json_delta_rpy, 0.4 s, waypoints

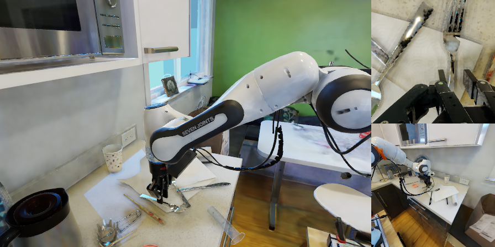R 666 15 35, -2 0 -100, 3 100 0, 29. Camera 331 530 556, 40 -84 -36, -91 -42 0

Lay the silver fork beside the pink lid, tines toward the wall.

{"arm": {"position": {"x": 1.8, "y": 0.8, "z": -14.0}, "rotation": {"roll": -0.3, "pitch": -1.2, "yaw": -0.3}}}
